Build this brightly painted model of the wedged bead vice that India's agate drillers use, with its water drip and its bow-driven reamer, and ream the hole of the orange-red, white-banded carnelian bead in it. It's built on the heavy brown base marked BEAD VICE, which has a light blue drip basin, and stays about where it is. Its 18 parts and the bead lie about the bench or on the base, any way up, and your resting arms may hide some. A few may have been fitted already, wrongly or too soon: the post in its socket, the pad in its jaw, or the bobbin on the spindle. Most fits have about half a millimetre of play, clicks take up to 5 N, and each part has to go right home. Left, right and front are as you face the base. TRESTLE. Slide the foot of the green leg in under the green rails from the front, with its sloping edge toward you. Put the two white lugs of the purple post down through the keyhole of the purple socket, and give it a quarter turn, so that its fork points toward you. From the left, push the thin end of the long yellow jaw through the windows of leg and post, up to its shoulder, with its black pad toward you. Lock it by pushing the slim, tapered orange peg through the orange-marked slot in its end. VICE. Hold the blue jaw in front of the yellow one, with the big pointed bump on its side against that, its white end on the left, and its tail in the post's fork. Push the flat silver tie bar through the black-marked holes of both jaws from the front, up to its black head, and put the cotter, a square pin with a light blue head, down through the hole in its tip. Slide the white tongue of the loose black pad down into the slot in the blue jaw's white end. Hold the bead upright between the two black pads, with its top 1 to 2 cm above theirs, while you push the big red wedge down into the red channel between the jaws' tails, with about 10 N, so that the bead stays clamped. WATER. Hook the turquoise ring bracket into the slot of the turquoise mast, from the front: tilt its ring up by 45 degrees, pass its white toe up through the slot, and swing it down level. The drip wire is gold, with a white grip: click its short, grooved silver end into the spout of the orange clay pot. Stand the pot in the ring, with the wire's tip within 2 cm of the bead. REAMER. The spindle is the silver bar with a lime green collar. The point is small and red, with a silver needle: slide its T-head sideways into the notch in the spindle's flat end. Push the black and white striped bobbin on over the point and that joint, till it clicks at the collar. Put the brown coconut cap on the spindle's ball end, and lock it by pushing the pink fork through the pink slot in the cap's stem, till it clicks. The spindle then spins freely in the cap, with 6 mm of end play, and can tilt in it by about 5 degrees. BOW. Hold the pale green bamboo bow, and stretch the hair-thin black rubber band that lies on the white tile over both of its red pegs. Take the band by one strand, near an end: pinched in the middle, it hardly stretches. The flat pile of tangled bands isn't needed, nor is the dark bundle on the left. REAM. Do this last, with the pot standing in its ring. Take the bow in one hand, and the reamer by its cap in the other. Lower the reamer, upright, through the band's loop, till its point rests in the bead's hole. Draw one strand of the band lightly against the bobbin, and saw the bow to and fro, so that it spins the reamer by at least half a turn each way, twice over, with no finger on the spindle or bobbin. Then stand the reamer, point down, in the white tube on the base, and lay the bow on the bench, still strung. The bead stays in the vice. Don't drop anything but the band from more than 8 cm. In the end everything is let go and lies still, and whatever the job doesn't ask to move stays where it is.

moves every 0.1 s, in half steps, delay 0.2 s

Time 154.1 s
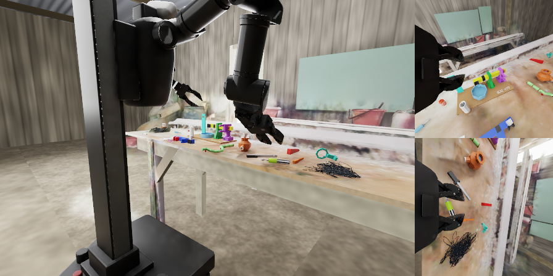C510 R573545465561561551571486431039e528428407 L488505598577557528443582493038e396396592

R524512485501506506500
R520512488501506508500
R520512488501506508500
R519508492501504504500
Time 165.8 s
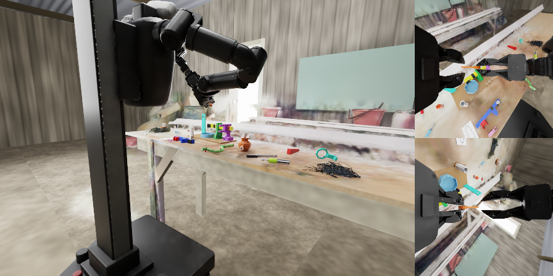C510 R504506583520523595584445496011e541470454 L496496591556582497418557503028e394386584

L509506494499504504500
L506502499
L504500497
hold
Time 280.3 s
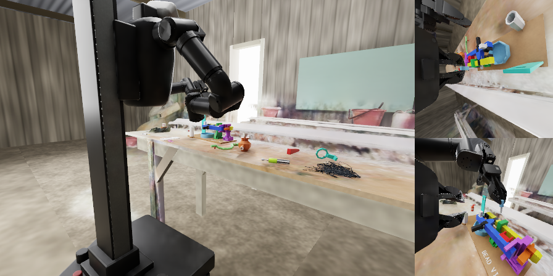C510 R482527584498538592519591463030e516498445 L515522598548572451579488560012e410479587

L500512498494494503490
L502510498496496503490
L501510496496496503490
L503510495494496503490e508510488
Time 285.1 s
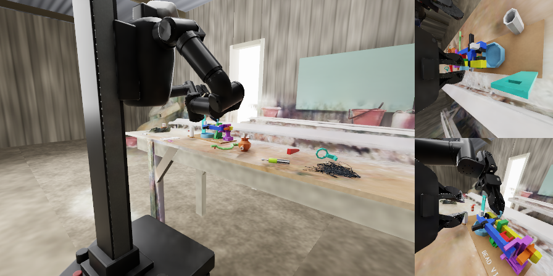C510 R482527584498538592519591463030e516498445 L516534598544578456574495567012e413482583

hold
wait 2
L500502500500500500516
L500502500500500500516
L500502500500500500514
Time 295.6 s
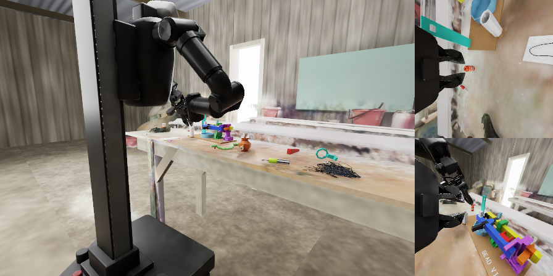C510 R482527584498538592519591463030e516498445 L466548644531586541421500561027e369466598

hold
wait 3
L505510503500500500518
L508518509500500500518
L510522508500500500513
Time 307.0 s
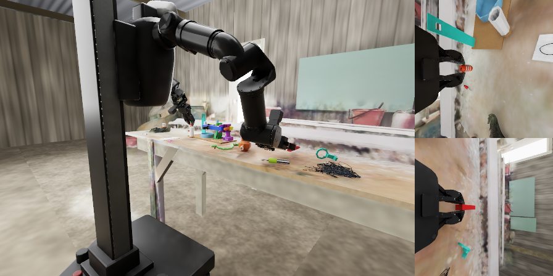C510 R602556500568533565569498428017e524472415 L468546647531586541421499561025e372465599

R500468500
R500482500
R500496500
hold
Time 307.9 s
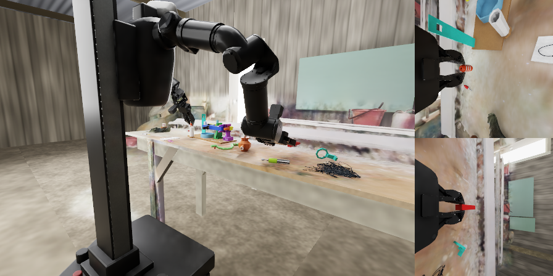C510 R602551500568533565569498428017e526467414 L469544645530586541420499561025e373465599

L570406395501518496490e526488507
L544436429502512498490e519492505
L520472468502506498490e509496502
L505494493
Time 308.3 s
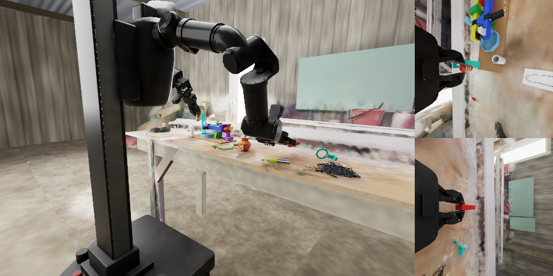C510 R602551500568533565569498428017e526467414 L482527627535586537427501568025e377463600

hold
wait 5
L536510453500506500490e530514496
L595528364500520500490e585538486
L612532324498526500490e600544479
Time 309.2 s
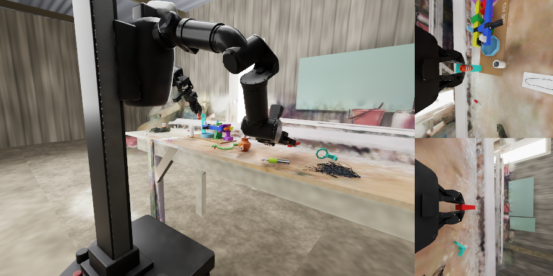C510 R602552500568533565569498428017e526467414 L485525624536585538428500569025e380463600

L561520389496516501490e556526485
L513504473
hold
hold
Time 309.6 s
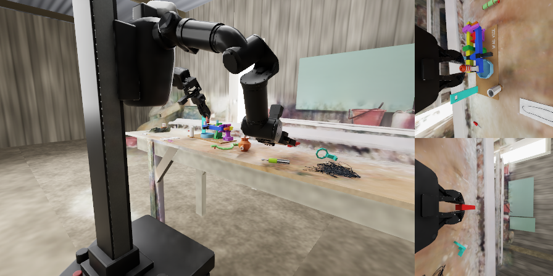C510 R602552500568533565569498428017e526467414 L500529600541585533436501577025e392469598

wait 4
R506496499e504492499
R521484494495500505490e512472498
R542464496491498506490e524444496
R551440511489496508490e535422502
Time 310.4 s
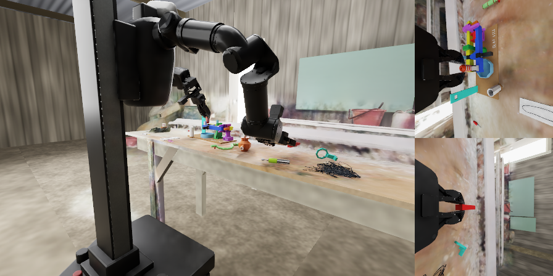C510 R602552499568535564569499428017e527465414 L499529601540585533436501577025e392469598

R537434536485492515490e543402512
R508426574483482519490e548388530
R460430613484472525490e548384550
R402442638482464532490e546384571
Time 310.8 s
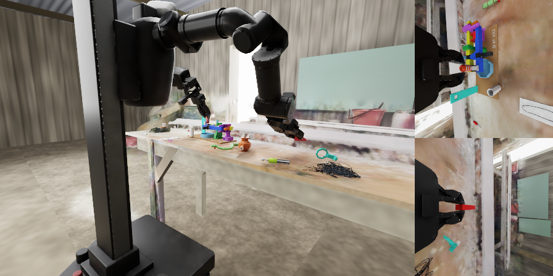C510 R610543503561549562572499431017e534449416 L499529601540585533436501577025e392469598

R319470666474450544490e547386599
R254482662474442548490e538402617
R214504615468442549490e527424621
R189512568466440549490e517442623
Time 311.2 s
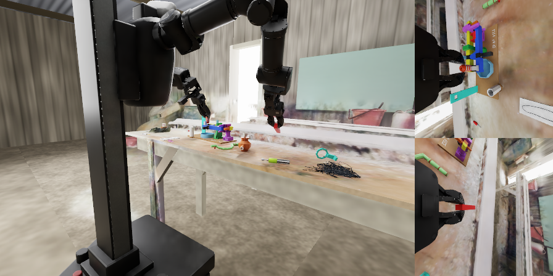C510 R585534529527571565587511452017e543427431 L499529601540585533436501577025e392469598

R198506526468444545490e507460615
R237502486469450538490e500476600
R297496471475462531490e498486576
R382494477485478517490e497494547
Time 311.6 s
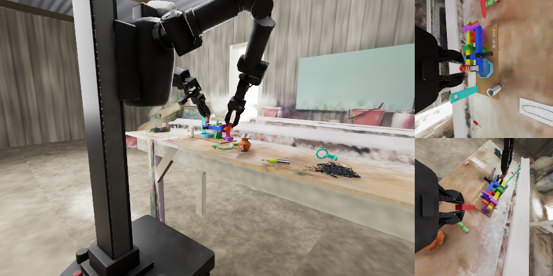C510 R524536540476586545592535482017e546415453 L499529601540585533436501577025e392469598

R453498488495490505490e499498518
R490500500
hold
hold
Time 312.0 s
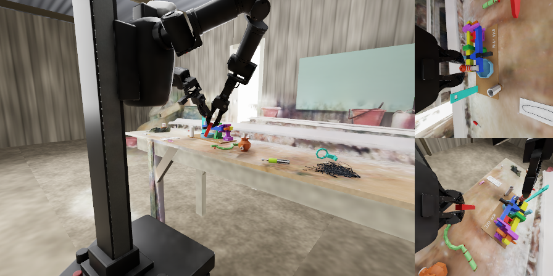C510 R503536536461586533589544491017e546414463 L499529601540585533436501577025e392469598

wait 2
L500502502
L503506504502500500490
L500504500
L495504493
L494502491
L493502493
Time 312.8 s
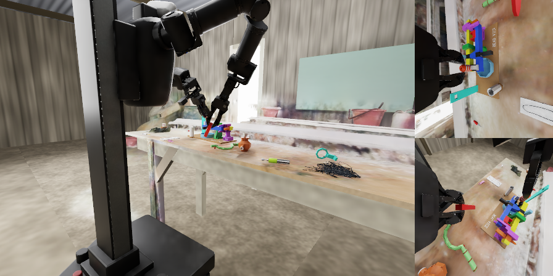C510 R503536536461586533590544492017e546414463 L499530601540585533436500577025e392469598

L495500495
hold
hold
hold
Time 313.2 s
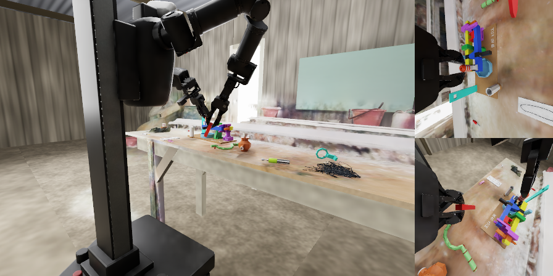C510 R503536536461586533590544492017e546414463 L498530600540585533436500577025e391469598

L502502498500498500490
L504504499498496500490
L506510497
L502514500
L502510500
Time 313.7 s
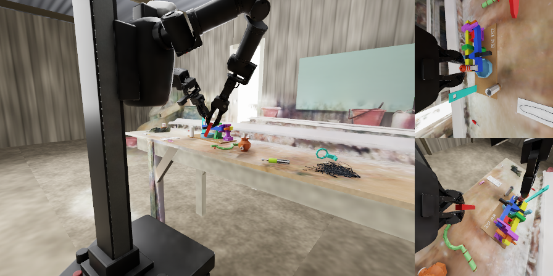C510 R503536536461586533590544492017e546414463 L498530600540585534435501576025e391470597

L502508500
L502510500
L502510498
L502510498
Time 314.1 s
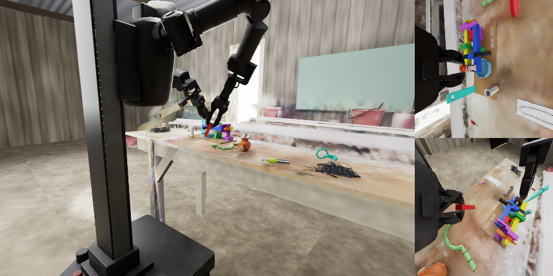C510 R503536536461586533590544492017e546414463 L498532600540585533435501576025e391470597

L502510500
L500510498
L500508498
L500508498
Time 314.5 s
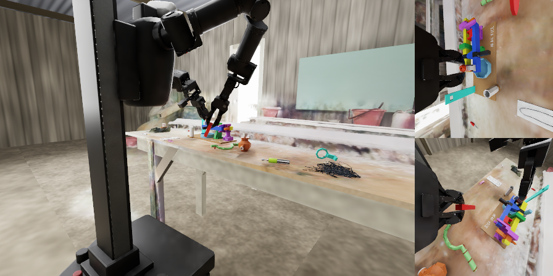C510 R503536536461586533590544492017e546414463 L499533600540585534435501576025e391471597

L500508498
L498508498
L497508496
L497508496
L497508496
L497508496
L497508496
L497508496
L497508496
L497508496
L497508496
L497512496
L497516496
L497522496
L495526495
L495522493
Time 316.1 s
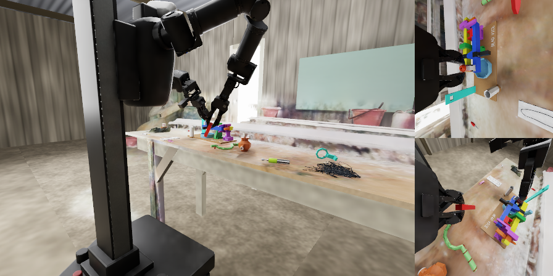C510 R503536536461586533590544492017e546414463 L499534601541585534434501575025e391471597

L495524493
L495526495
L498522498
L502516502
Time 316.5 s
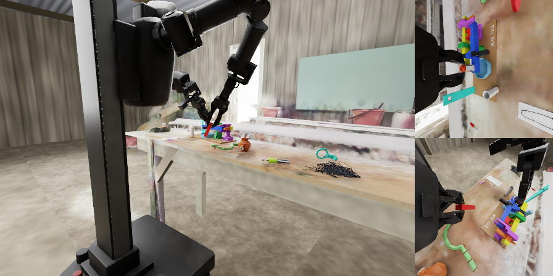C510 R503536536461586533590544492017e546414463 L499536601541585534434501575025e392472596

L500512500
L500508498
L500504498
L500504498
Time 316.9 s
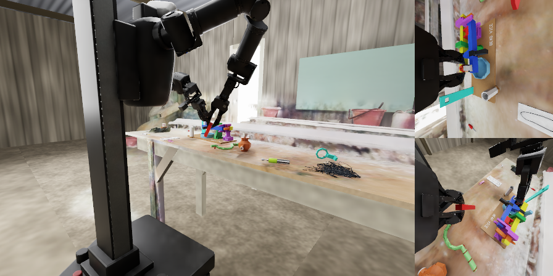C510 R503536536461586533590544492017e546414463 L500538601540585534434501575025e392472596

L500504498
L500504498
L500504498
L500504498
L500504498
L500504498
L500504498
L500504498
L500504498
R503498507 L500504498
R507500515 L500504498
R510500521 L500504498
R508500519 L500504498
R508500519 L500504498
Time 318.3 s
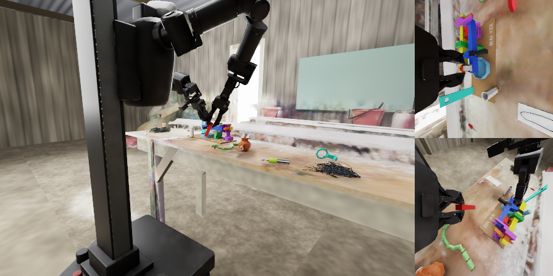C510 R504536538461586533590544492017e546414465 L500538601540585534434501575025e392472596

R508500519 L500504498
R510500521 L500504498
R510500521 L500504498
R508500519 L500504498
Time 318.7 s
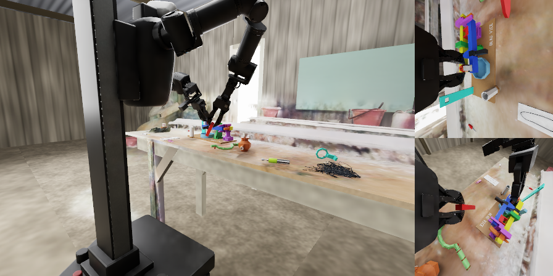C510 R505536542461586533590544492017e545413468 L500538601540585534434501575025e392472596

R508500519 L500504498
R508500519 L500504498
R510500521 L500504498
R508500519 L500504498
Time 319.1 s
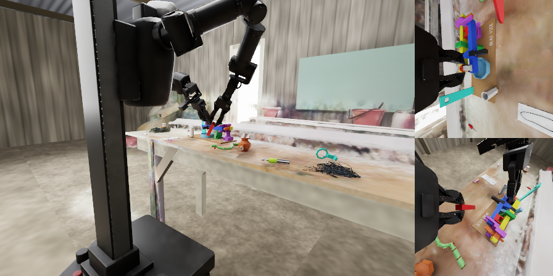C510 R507536546461586533590544492017e544413472 L500538601540585534434501575025e392472596

R508500519 L500504498
R508500519 L500504498
R510498521 L500504498
R510498521 L500504498
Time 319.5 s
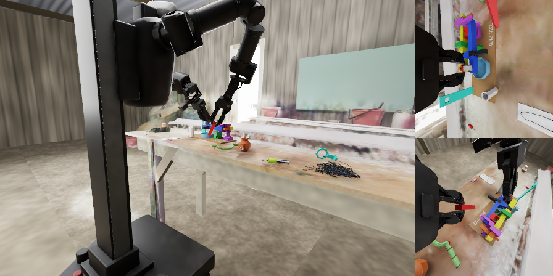C510 R509536550461586533590544492017e544414476 L500538601540585534434501575025e392472596

R508500521 L500504498
R508500519 L500504498
R508500519 L500504498
R510500521 L500504498
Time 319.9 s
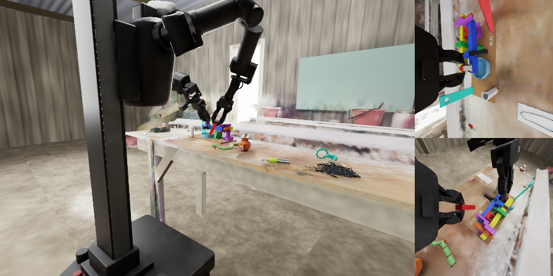C510 R510536554461586533590544492017e543414479 L500538601540585534434501575025e392472596

R508500521498500500490 L500504498
R508500519 L500504498
R508500521 L500504498
R510500519 L500504498
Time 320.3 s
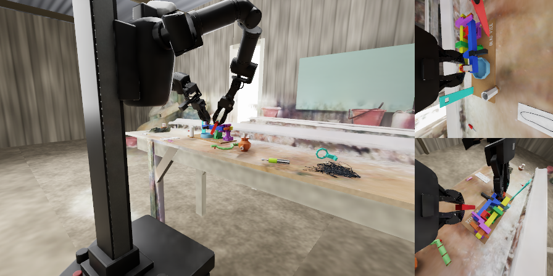C510 R512536558461586532590543492017e542414483 L500538601540585534434501575025e392472596

R510500521 L500504498
R508500521 L500504498
R508500521 L500504498
R510500521 L500504500
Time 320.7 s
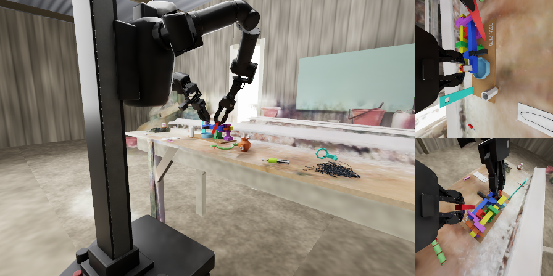C510 R514536562461586532590544492017e541415487 L500538601540585534434501575025e392472596

R512500520
R514500520
R516500519
R517500517
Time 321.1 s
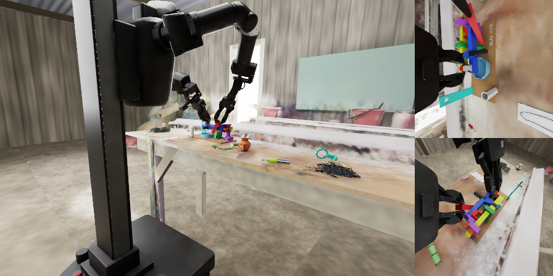C510 R514536566460586532589545492018e539416490 L500538601540585534434501575025e392472596

R520500521
R525498526
R525498526503504495490
R529500525503504495490
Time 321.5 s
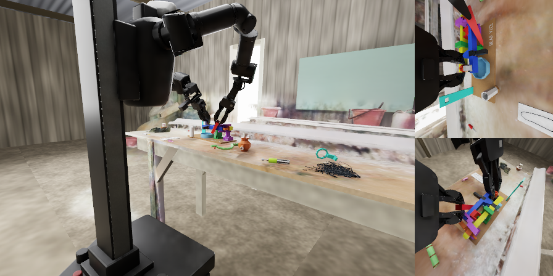C510 R513536567458586530589546492018e539417492 L500538601540585534434501575025e392472596

R532500529503504493490
R532498531505504493490
R535498532507504493490
R535500534507504493490
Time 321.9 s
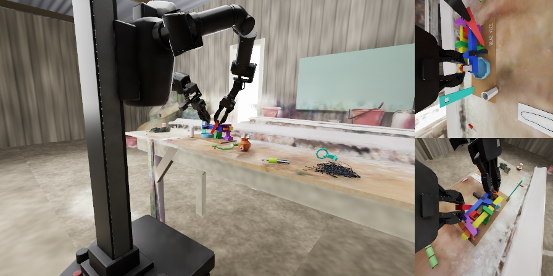C510 R513536568457586528588547491018e538417494 L500538601540585534434501575025e392472596

R537500536506504491490
R538500538508504490490
R538500540509504492490
R540500541509504492490
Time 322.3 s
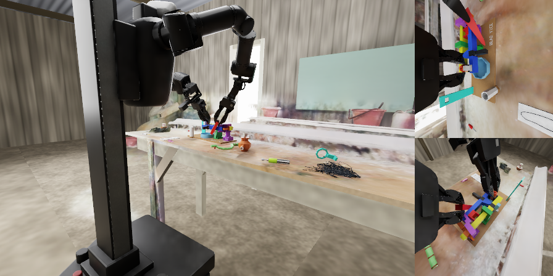C510 R513536569457586528588547491018e537417496 L500538601540585534434501575025e392472596

R536500528505504493490
R534500520502504491490
R534502520502504491490
R534502520502504491490
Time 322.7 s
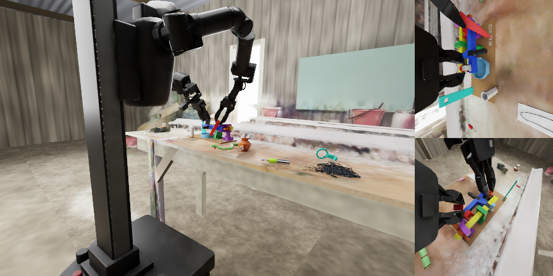C510 R515535573457585530588547492018e536419497 L500538601540585534435501576025e392472596

R536502520505502493490
R536502516505502493490
R535500514502504491490
R535500512502504491490
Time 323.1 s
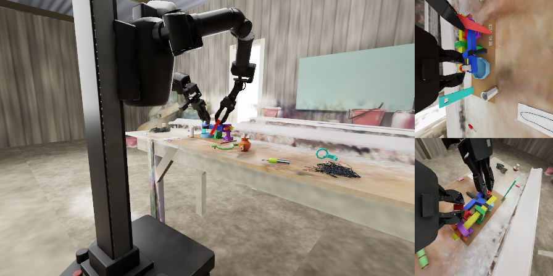C510 R515535575457585530588547492018e535419499 L500538601540585534435501576025e392472596

R534500510502504491490
R532500510502504491490
R532500510502504491490
R532500510502502491490
R532500510504502491490
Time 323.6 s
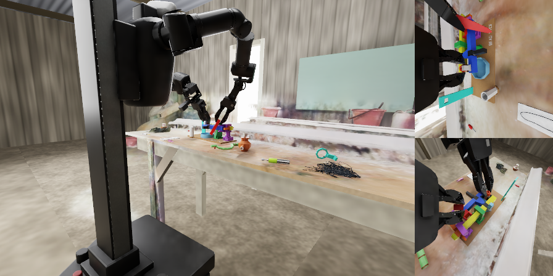C510 R515535575457585530588547492018e535419499 L500538601540585533435501576025e392472596

R532500510504504491490
R534500510503504493490
R534500510503504493490
R532502510502504491490
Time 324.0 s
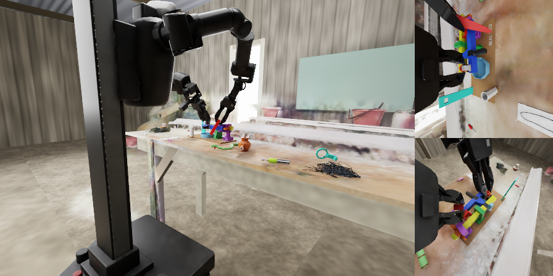C510 R515535575457585530588547492018e535419499 L500538601540585533435501576025e392472596

R532502510502502491490
R532502510502502491490
R532502508502504491490
R532502508503504493490
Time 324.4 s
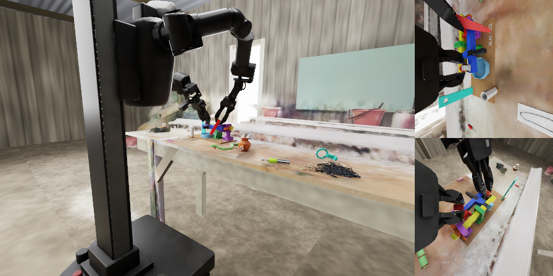C510 R515535575457585530588547492018e535419499 L499538601540585533435501576025e392472596

R530502507503502493490
R527504505503502493490
R525504505503502493490
R525506503501502494490
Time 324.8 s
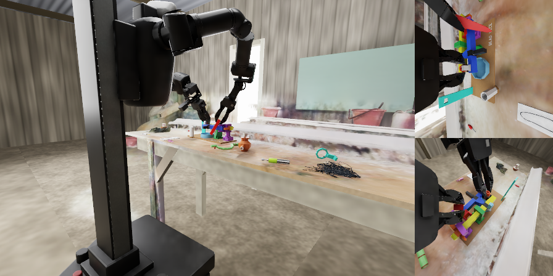C510 R515535575457585530588547492018e535419499 L499538601540585533435501576025e392472596

R523506502501502494490
R520506500
R518508499499502496490
R518508499
R516508497
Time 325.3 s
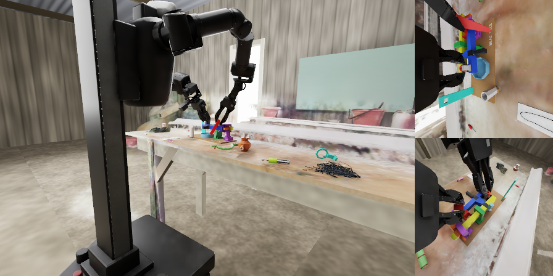C510 R515536575457585530588547492018e535419499 L500538601540585533435501576025e392472596

R513510495
R513510493497502496490
R511510494
R509510494
